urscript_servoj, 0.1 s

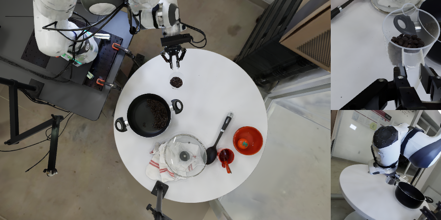R joints 26 31 6 -134 -79 121 -18, 460 92 194, 41 -70 -58, -86 -51 0, 24. Camera 517 -188 1333, -2 5 -100, 93 37 0
servoj([0.4617, 0.5382, 0.1008, -2.3317, -1.3799, 2.1085, -0.3118])
rq_move(185)

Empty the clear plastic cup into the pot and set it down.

servoj([0.4642, 0.5260, 0.0985, -2.3387, -1.3757, 2.1065, -0.3193])
rq_move(255)
